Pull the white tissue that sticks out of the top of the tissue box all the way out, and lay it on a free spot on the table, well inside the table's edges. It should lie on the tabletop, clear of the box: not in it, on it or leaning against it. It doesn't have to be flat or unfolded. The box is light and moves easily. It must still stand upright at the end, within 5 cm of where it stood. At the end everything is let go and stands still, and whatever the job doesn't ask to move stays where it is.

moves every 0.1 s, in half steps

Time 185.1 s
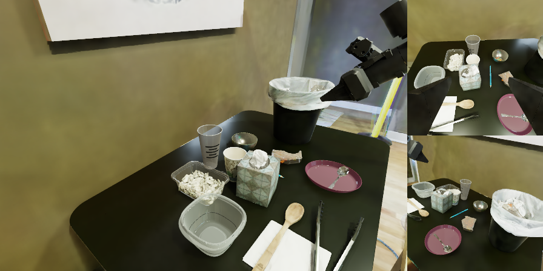C528 R578545380442562553568501573087

R491518509498494496500
R482536518495488492500
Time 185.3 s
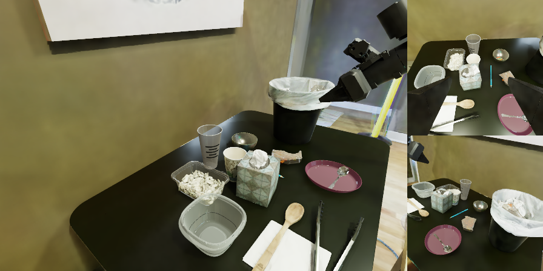C528 R577548381442564551567502575086

R471558529493482487492
R463572536492478483492
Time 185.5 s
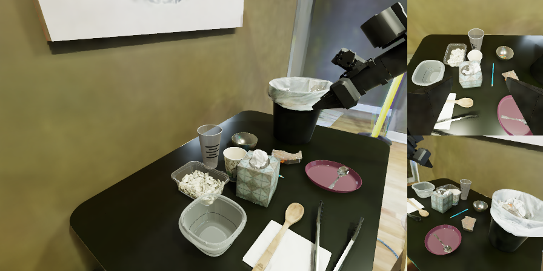C528 R574554384442568545562500579078

R460580542490474481491
R458582544490472481500
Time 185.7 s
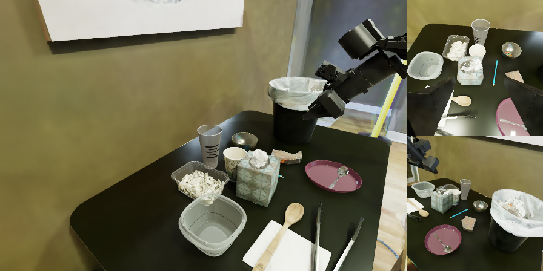C528 R571560387443572539556500583075

R458584544490472481491
R458584542490474481500
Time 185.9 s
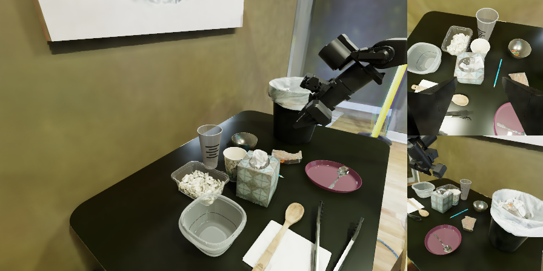C528 R566571393445578529546499589066

R458584542490474481491
R458584542490472481500
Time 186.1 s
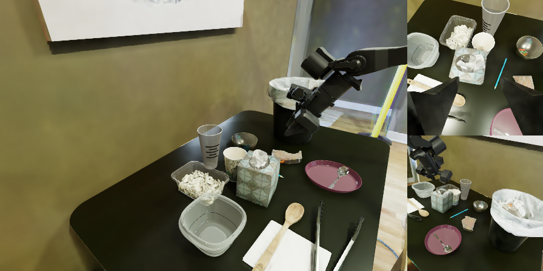C528 R561580397448583521537500593059

R462576540492476483492
R465566535493478485500
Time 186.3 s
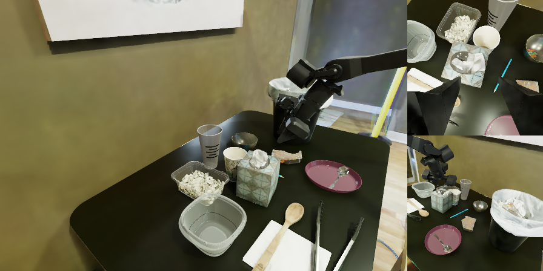C528 R558587401452586514529501596054

R474548527495484488495
R482534518495488492500
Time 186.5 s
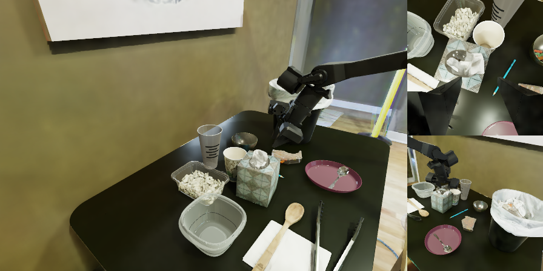C528 R555592403454588510524502597052

R491516509498494496500
R496504502
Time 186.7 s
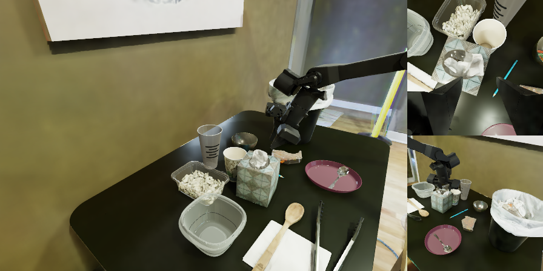C528 R555594404455589508523503597051

hold
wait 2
R492508503
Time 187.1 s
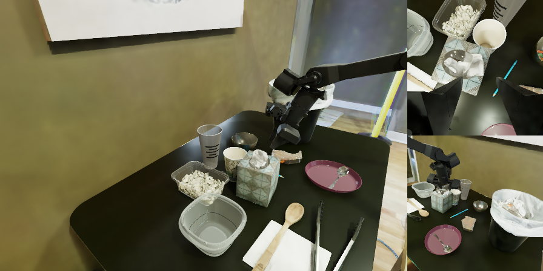C528 R555594404455589508523502597051

R484518502
R486518501
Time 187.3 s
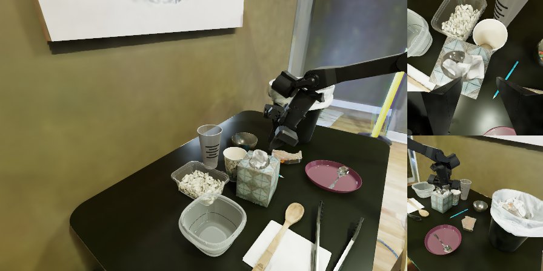C528 R553596404455589508522502597051

R486516501500498500500
R484518502
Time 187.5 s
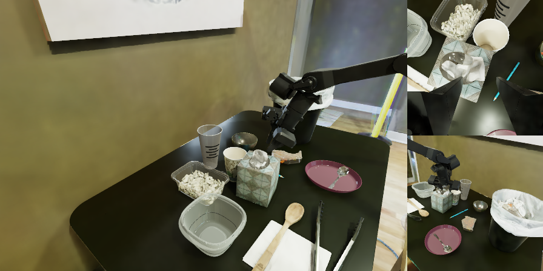C528 R552597404455589508522502598051

R480524502502498500500
R486516501
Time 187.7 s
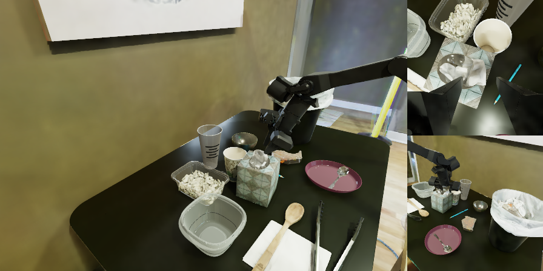C528 R550599404455589508521502598051

R486516501500498500500
R484518502
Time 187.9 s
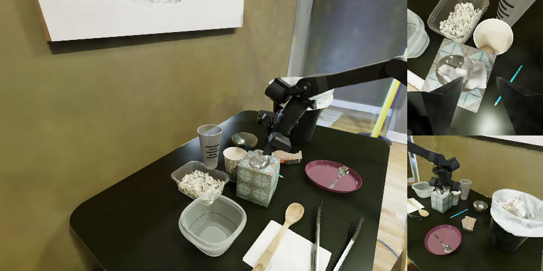C528 R549601405455589508521501598051

R488516503
R490510501
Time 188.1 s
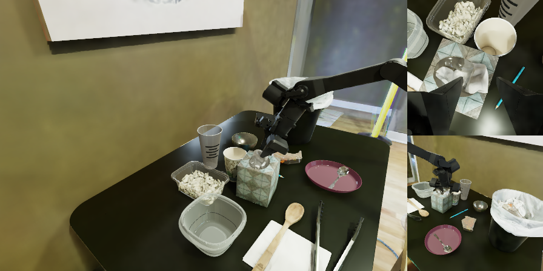C528 R548602404455589508520502598051

R492508501
R494506499500498502460
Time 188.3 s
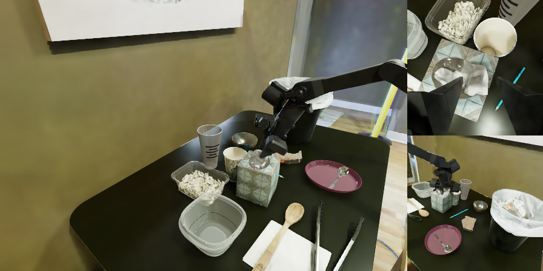C528 R547603405455589508520502598044

R498502500500498502460
R500502500500500500463
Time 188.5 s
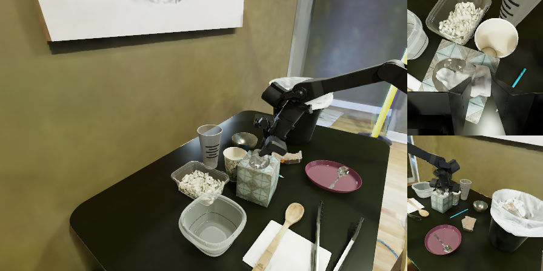C528 R547604405454589507520502598023

R500500500500500500477
R500500498500500500479
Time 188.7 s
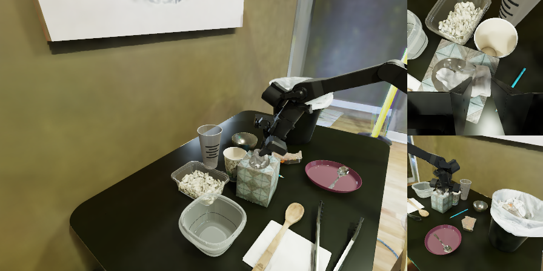C528 R547604405455589508520502598022

R500500498500500500479
R500500500500500500479
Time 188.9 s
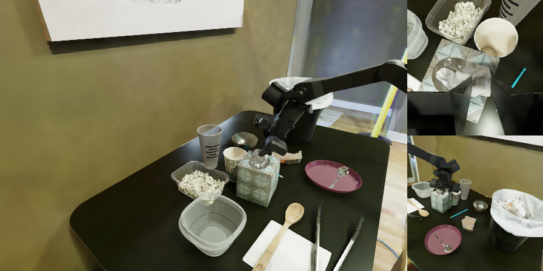C528 R547604405455589508520502598022

R500492500
R500484502
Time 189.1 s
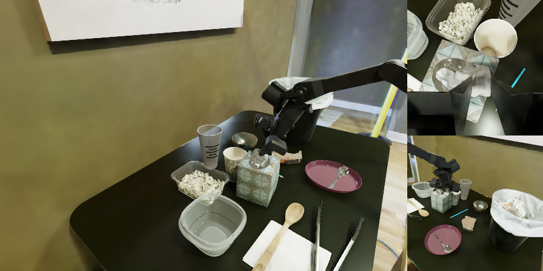C528 R547603405454589508520502598022

R500468500
R500454500
